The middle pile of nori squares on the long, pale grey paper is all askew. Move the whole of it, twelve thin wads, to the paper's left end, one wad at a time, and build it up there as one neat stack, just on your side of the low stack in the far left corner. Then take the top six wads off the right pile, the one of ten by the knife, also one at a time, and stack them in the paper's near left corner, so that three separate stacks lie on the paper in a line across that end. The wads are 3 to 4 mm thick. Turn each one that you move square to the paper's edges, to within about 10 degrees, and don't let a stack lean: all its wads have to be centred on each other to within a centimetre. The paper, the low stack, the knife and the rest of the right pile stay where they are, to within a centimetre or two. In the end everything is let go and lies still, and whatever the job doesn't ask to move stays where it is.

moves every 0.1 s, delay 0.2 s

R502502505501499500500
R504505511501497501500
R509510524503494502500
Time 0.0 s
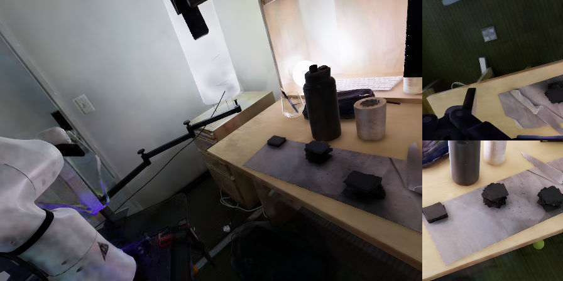C525 R504495314509597476485525596088e378436323

R514515536504492502500
R521520549505489503500
R526523557506488503500
R530526566506487504500
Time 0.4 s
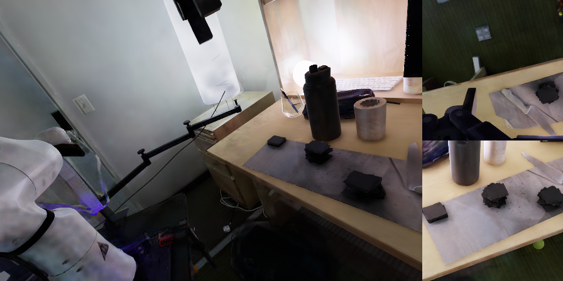C525 R505498320508597479480523595088e380435323

R534527571506487504500
R536528574506486504500
R538529576507486504500
R538529576507486504500
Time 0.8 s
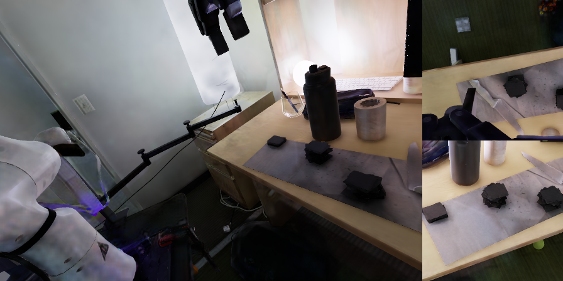C525 R512507340507599484468517593088e389435325

R539528576507487504500
R538526573507487504500
R536525570507487505500
R533521561506487504500
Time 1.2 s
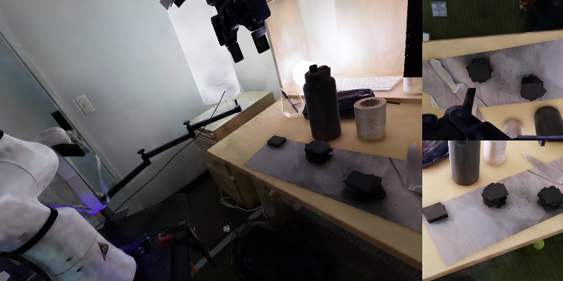C525 R520516362505599491456510589088e403435329

R531518554506488504500
R526513543506489503500
R522509536505491503500
R517505526504494502500
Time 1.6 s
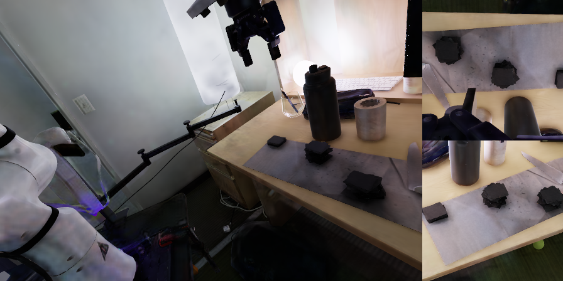C525 R528524380501600496446504584088e417439334

R513502520503496501500
R509500515502497500500
R507498511
R505497508
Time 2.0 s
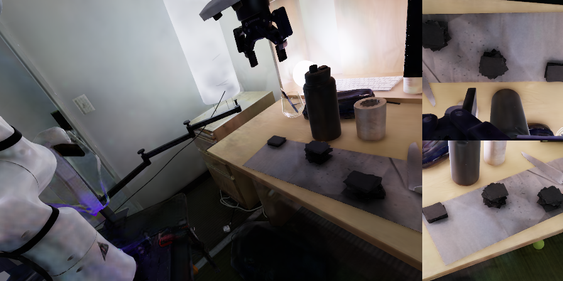C525 R532527387500600499442501581088e423442337

R504497506
R504497504
R504498504
R503498503
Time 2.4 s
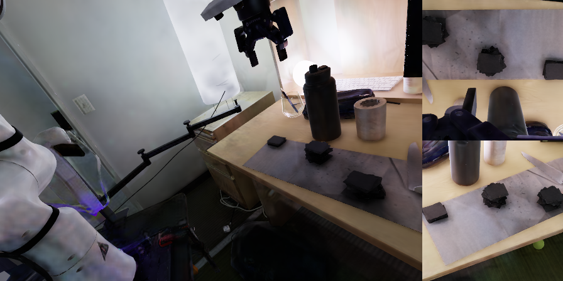C525 R532527388500600499441501581088e425442337

R502499503
hold
hold
hold
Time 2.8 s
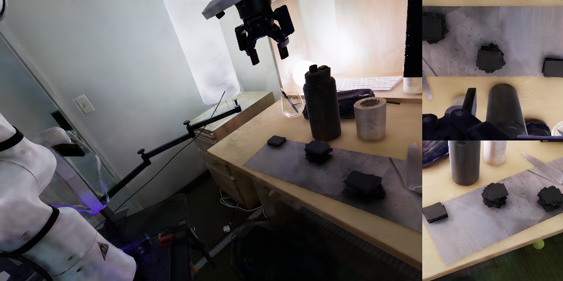C525 R533527389500600500440500580088e425442337

R498500499
R498500499
R498500499
R498500499
R498500499
R498500499
R498500499
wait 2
R501505499
R503511499
R507525500
R512537500
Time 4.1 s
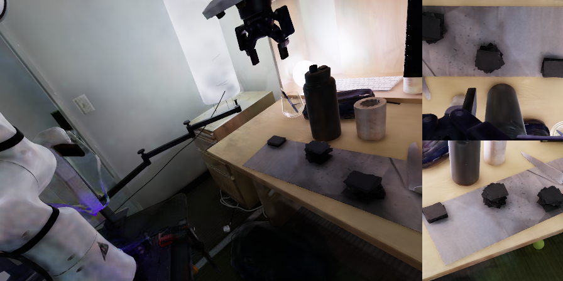C525 R533527389500600500440500580088e426443338

R519554501
R524565501501499499500
R528575499
R531580499
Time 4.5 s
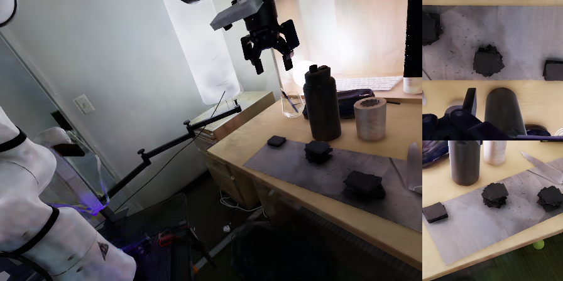C525 R535537390498600500440499580088e430445339

R532583498
R532583499499498497500
R531579499499498497500
R530574500499498497500
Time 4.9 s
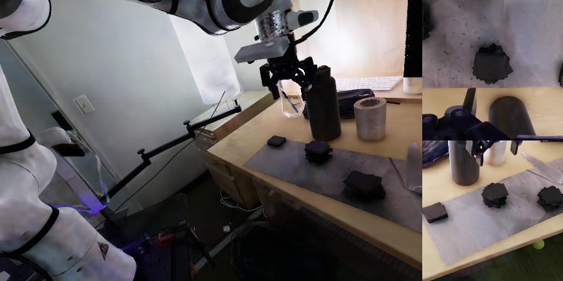C525 R541560390497600502440497580088e440452341

R526564500499498497500
R523556500499498497500
R518544500499498496500
R515534500499498496500
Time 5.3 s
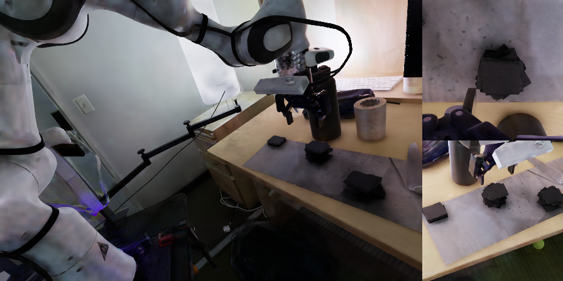C525 R546582391496600501439497579088e450462344

R513524499499498496500
R511517499499498497500
R511511498499498497500
R510508498499499497500
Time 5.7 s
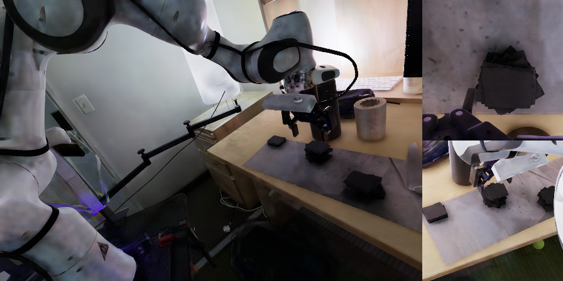C525 R547593391497600502439497579088e455468345

R510505498499499496500
R509504498499499496500
R509503498498499496500
R508503498498499497500
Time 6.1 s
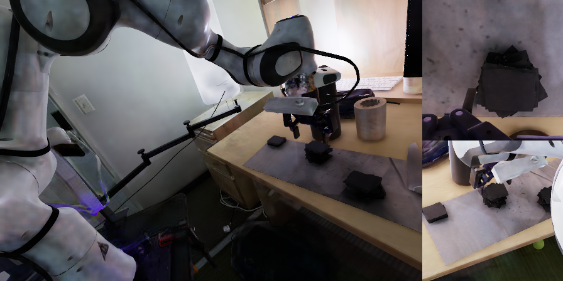C525 R548595391497600502439496579088e456469346

R508503498498499497500
R506503499
R504502499
R502501500
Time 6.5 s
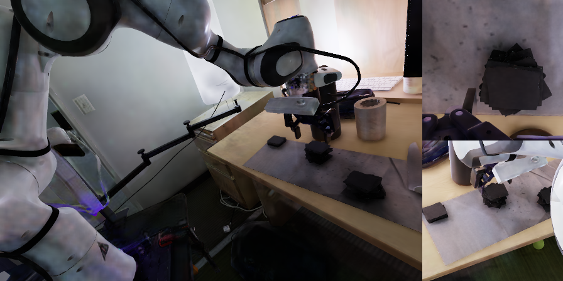C525 R549595390498600501438498578088e456470346

hold
hold
hold
hold
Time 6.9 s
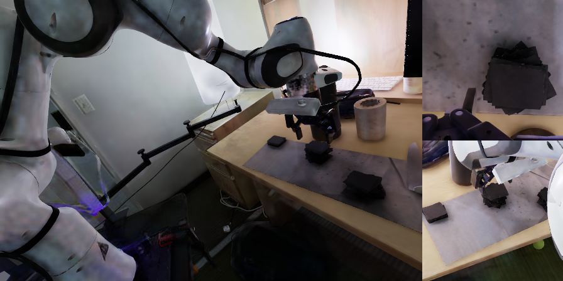C525 R550596390499600500437500578088e456470346

hold
hold
R499501500500500500460
R500502500500500500460
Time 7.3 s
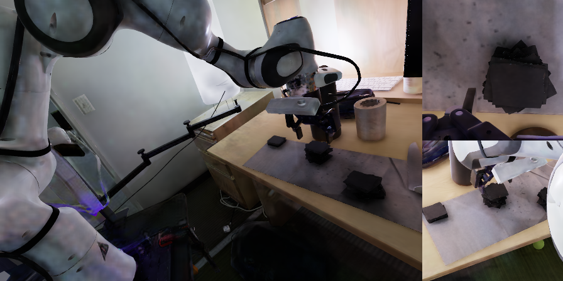C525 R550595390500600500438500578088e456470346

R500503500500500500460
R500503500500500500460
R501504500500500500460
R501504500501500500460
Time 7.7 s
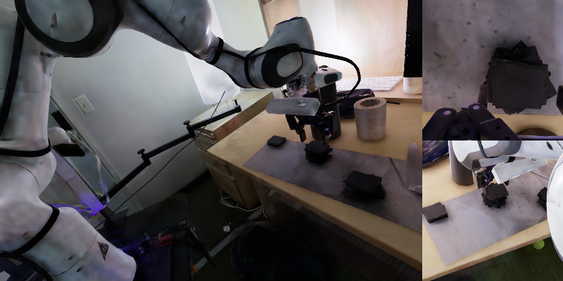C525 R550596390500600500438500578063e457470346

R502504500501500500468
R502504500501500500477
R502503500501500500486
R502503500501500500495
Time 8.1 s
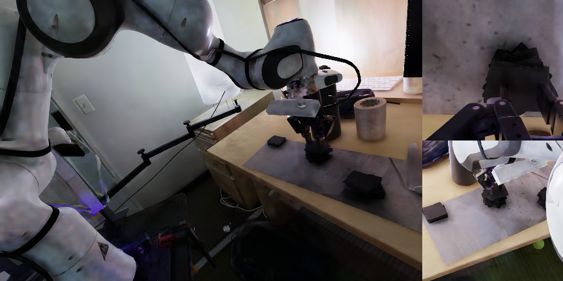C525 R550597390499600500438500578027e457471346

R502503501
R502504501
R502504501
R502504501
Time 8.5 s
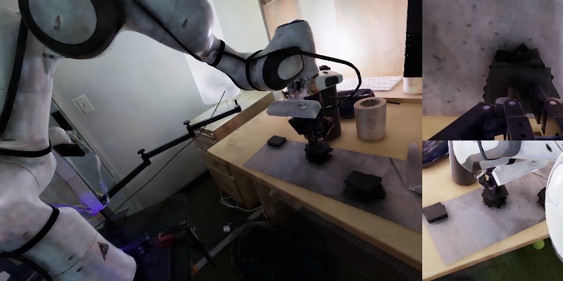C525 R550597390499600500438500578017e457471346

R502505501
R502506501
R501507501
R500500500500500500500
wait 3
R500499500500500500540
R500498500500500500540
R499499500500500500540
R499499500500500500540
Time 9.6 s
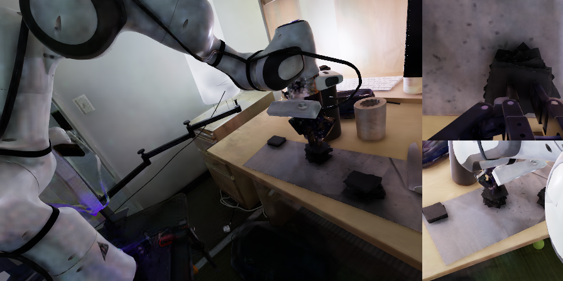C525 R550597390499600500438500578024e457471346

R499499500500500500540
R499499500500500500540
R499499500501500500534
R500499500501500500526
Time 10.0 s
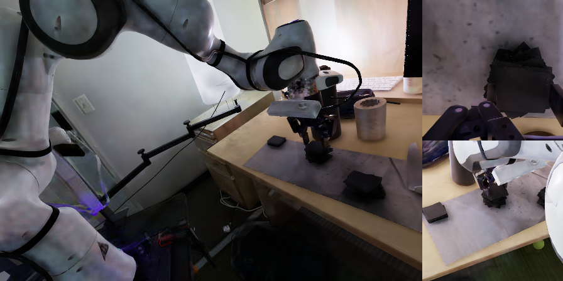C525 R550597390499600500438500578058e457471346

R500501500501500500517
R500504500501500500509
R500505500
R500507500
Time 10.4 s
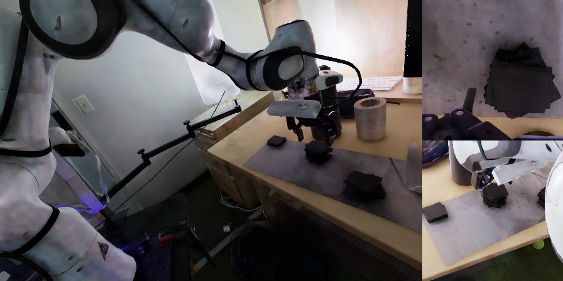C525 R550597390499600500438500578088e457471346

R500507500
R500506500
R500505500
R500503500
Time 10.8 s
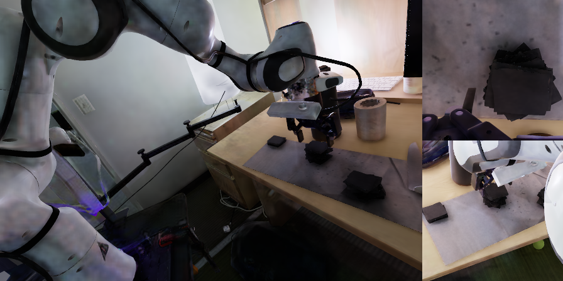C525 R550598390499600500438500578088e457472347

R500502499
hold
hold
hold
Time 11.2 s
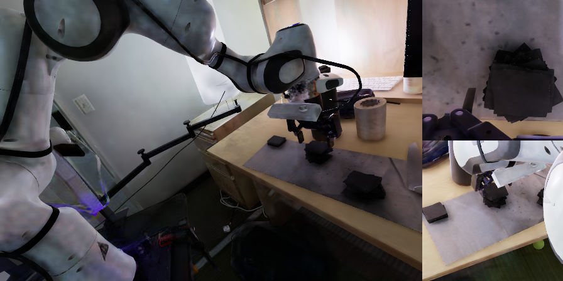C525 R550599390500600500438500578088e458472347

hold
hold
R498500501
R499500501
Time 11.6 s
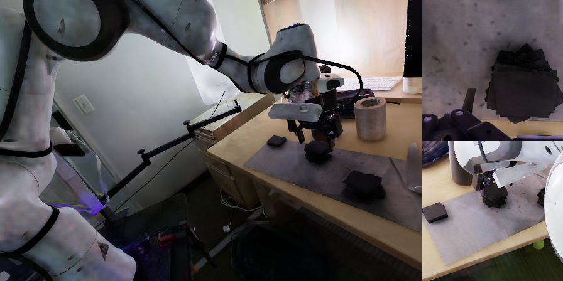C525 R551599390500600500438500579088e458472346

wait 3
R499499501500499500460
R499499501500499500460
R499499500500499500460
R500499500500499500460
R500499499500499500460
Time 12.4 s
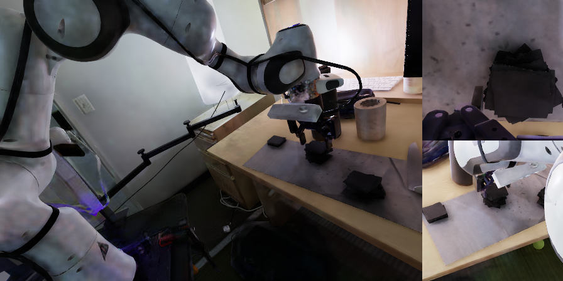C525 R550600390500600500438499579072e458472346

R500499499500500500460
R500500499500500500460
R500500499500500500460
R500500499500500500460
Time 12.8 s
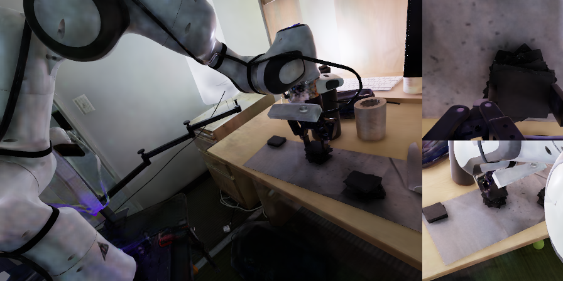C525 R550599390500600501438499578051e458472346

hold
R498493500
R497487500
R482483505
R467480510500498500490
R447483519
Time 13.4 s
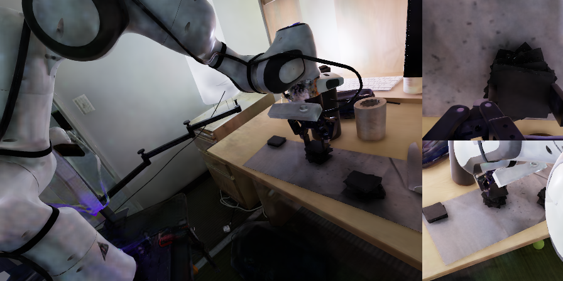C525 R550599390500600501438500578051e457471346

R433485526499498500490
R426490539499498500490
R424492550
R436499558498499499490
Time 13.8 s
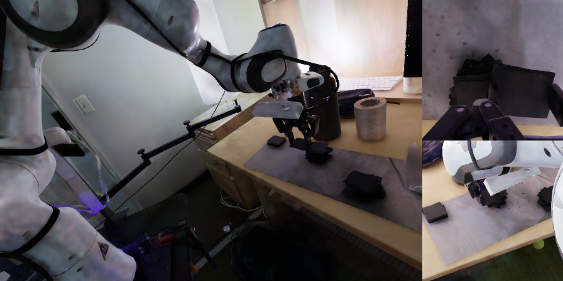C525 R538595397499600502434498575051e452465347

R449505561
R467518550498500499490
R481529539498500498490
R495535522
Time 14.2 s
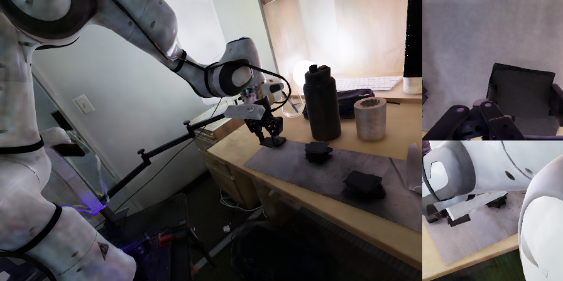C525 R518595415498600502431497573051e445460353

R504538511
R509532505
R512524504498502498490
R512516505498502498490
